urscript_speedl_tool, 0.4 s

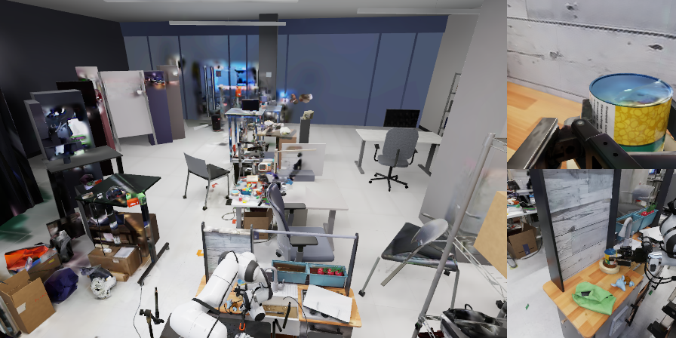R -81 1470 1350, -35 22 91, 94 1 35, 64. Camera 1710, 0 40 92, 100 0 0

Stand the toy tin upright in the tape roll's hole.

speedl(in_tool([-0.027, -0.001, 0.005, 0.00, 0.00, 0.00]), a=5)
rq_move(185)
